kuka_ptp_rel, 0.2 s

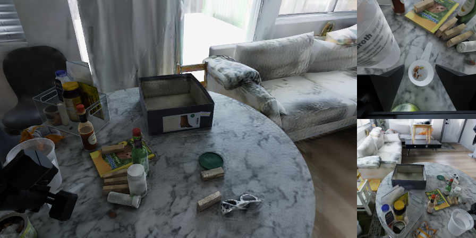R joints -17 93 41 -6 -20 -29, 352 -44 40, 56 19 -80, 31 -95 -1, 67. Camera 225 -527 568, 67 47 -57, 58 -81 1

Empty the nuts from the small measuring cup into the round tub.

PTP_REL {A1 -0.02, A2 0.00, A3 -0.01, A4 -0.04, A5 0.02, A6 -0.05}
GRIP(66.7)
